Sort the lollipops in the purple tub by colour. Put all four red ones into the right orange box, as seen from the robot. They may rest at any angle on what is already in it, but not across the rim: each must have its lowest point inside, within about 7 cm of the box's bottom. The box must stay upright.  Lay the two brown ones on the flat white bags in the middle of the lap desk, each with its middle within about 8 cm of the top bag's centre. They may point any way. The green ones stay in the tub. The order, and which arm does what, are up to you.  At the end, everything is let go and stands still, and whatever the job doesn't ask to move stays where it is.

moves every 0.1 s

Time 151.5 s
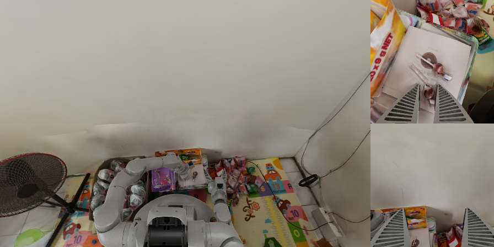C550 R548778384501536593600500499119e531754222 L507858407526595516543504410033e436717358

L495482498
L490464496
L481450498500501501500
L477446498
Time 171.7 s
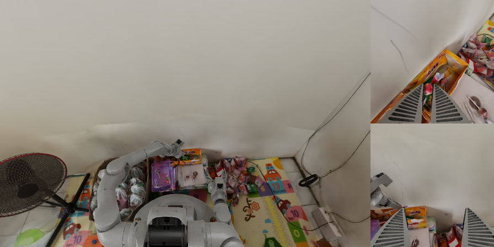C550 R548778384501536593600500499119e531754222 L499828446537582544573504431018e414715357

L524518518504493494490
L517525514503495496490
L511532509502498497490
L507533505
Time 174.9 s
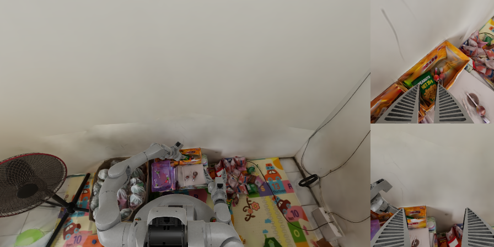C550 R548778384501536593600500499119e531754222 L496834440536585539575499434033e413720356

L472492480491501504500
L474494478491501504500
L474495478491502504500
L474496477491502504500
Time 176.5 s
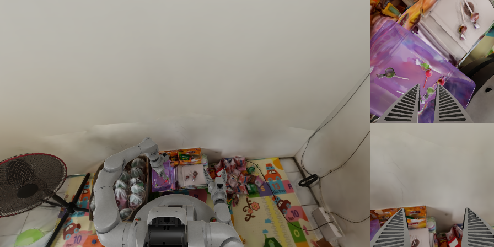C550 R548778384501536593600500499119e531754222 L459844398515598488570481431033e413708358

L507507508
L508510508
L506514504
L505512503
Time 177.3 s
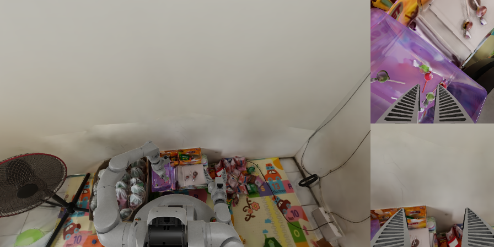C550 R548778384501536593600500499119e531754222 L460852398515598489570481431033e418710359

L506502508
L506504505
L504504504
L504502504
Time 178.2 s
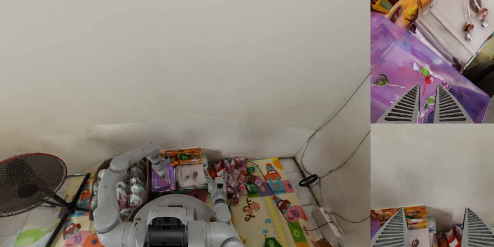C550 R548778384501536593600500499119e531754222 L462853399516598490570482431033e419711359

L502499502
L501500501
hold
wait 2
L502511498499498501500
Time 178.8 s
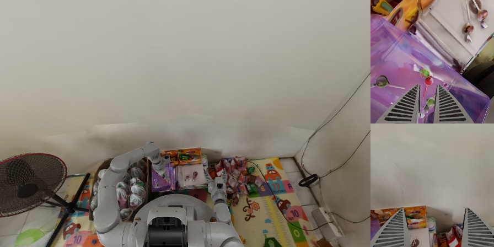C550 R548778384501536593600500499119e531754222 L462854400516598490570482431033e420712359

L504522497499495501500
L506522495499496500500
L505517495
L503512497
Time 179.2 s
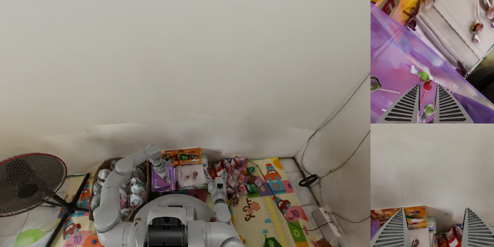C550 R548778384501536593600500499119e531754222 L464861399516598490573481435033e424717358

L501510498
L501505499500499500475
L501502499500499500475
L500500499500500500489
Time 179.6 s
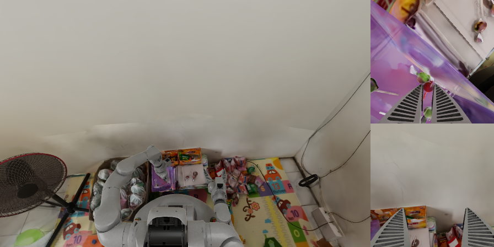C550 R548778384501536593600500499119e531754222 L464863398516598490574481435021e425718358

L500500499500500500489
L500500499500500500489
L498489501
L496478502
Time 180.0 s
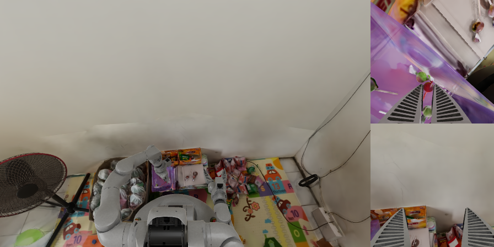C550 R548778384501536593600500499119e531754222 L464860398516598490573481435021e423716358

L492462505502505501490
L488453506504510502490
L488453508506514502490
L487459508507516503490
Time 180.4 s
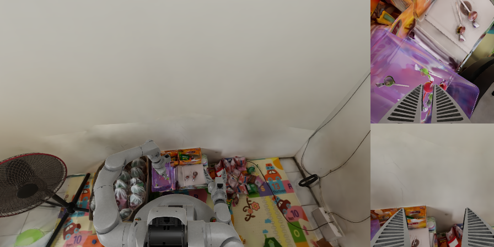C550 R548778384501536593600500499119e531754222 L461845400513599494563487423021e413705359

L490464506507517503490
L491466506508517502490
L492466507508517502490
L493466508508517502490
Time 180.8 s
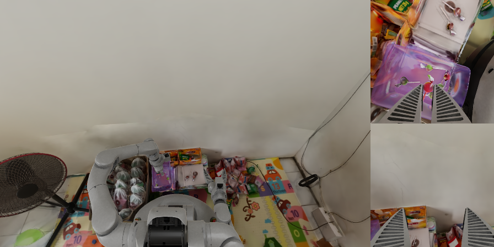C550 R548778384501536593600500499119e531754222 L457832402509600501543497410021e407695358

L497478506505511501490
L500491503502503500490
L500498501
hold
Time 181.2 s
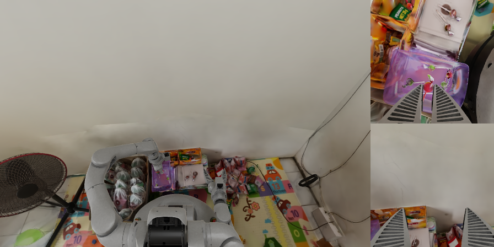C550 R548778384501536593600500499119e531754222 L457828403509600504537501407021e405691357

hold
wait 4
L510499511503501498490
L521499522506501496490
L524500525507501495490
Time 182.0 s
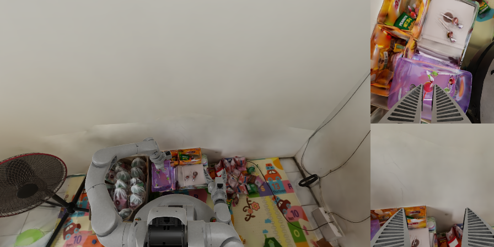C550 R548778384501536593600500499119e531754222 L461828408512599509537504407021e406691357

L525501524506500495490
L526500526507500494490
L528500528508501494490
L527501527508501495490
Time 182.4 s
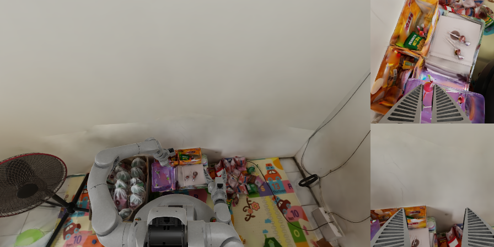C550 R548778384501536593600500499119e531754222 L471827419519596518537510408021e408694358

L529500527508501495490
L529500527507501494490
L528500527507501494490e506516502
L528500527508501495490e507518501
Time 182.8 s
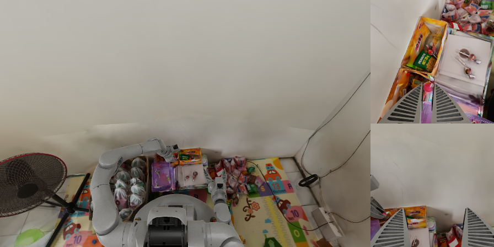C550 R548778384501536593600500499119e531754222 L482826430526592528538517409021e411698359

L527504523507500495490
L528503524507500494490
L529500526507501494490
L529500526508501495490
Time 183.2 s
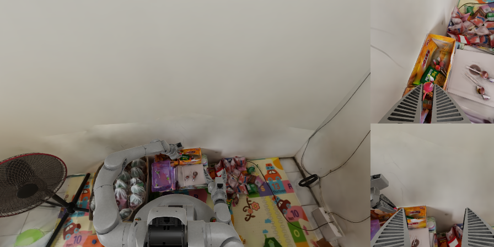C550 R548778384501536593600500499119e531754222 L492826441533587537539524411021e415704359

L529505526508501495490
L528510526507501494490
L525511522506501495490
L516522512503501497490
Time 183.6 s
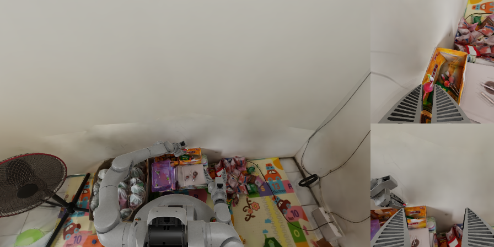C550 R548778384501536593600500499119e531754222 L501829451538581545541529413021e422711359

L509531505
L504534502
L505521499e510519496
L504517498e506516496
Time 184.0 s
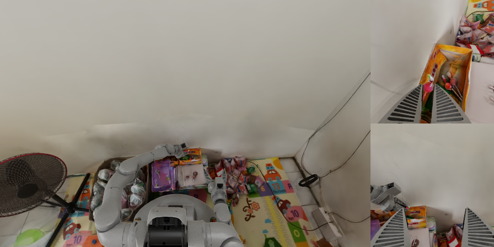C550 R548778384501536593600500499119e531754222 L503838453539580546540530414021e429718358

L500522497
L500521498
L503515498
L502512498
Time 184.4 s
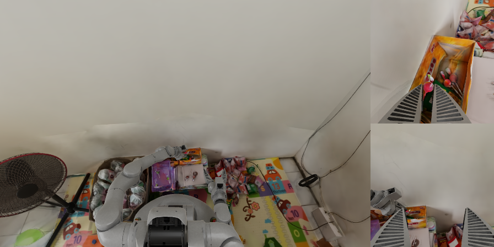C550 R548778384501536593600500499119e531754222 L502845453539580545541529414021e433722357

L502510499
L502508499
L503507498
L502507498
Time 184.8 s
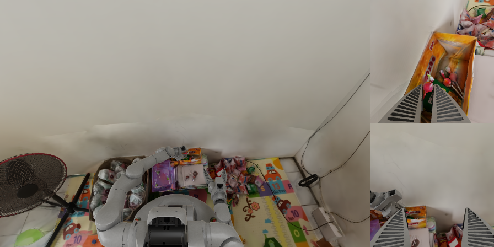C550 R548778384501536593600500499119e531754222 L502847453539580545541529414021e436724356

L502507499
L502506499501501500514
L503505498501501500510
L502503498501501500507
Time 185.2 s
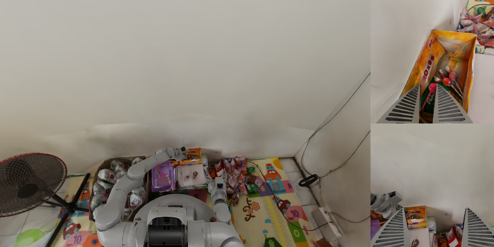C550 R548778384501536593600500499119e531754222 L502849453539580546541529414029e438725355

hold
hold
hold
L499482498
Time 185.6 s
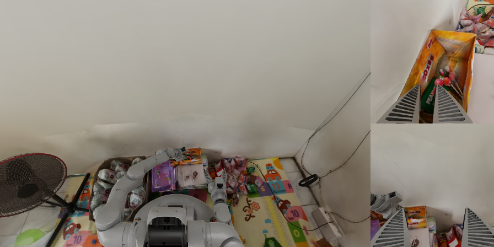C550 R548778384501536593600500499119e531754222 L503848452539580546540530413029e435724356

L497462496
L483452488496501502500
L474452479492501504500
L471469475489502505500
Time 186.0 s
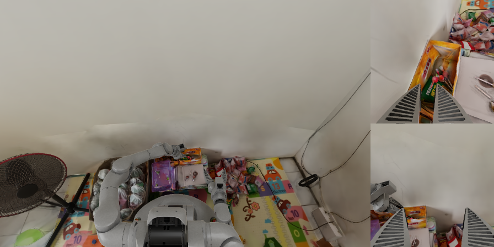C550 R548778384501536593600500499119e531754222 L498833445538584538537524410029e420713359

L473485474489502506500
L475495473489502506500e490487500
L477497472488502505500e493490500
L475501470488502506500
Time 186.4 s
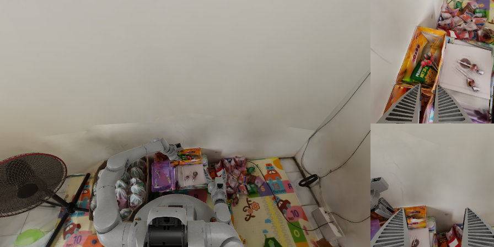C550 R548778384501536593600500499119e531754222 L489831433533592523533511406029e416707359

L476502472489503506500
L477500473489503506500
L476499474488502506500
L478498475489502505500
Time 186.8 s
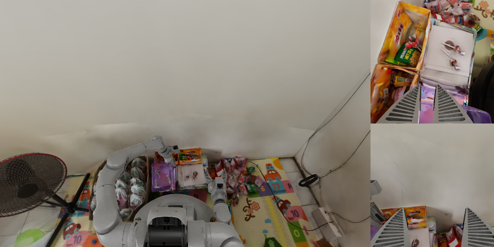C550 R548778384501536593600500499119e531754222 L480832421526596505528498404029e418703360

L479499475489502505500
L477500473489502506500
L478499474489502506500
L480501473489503505500
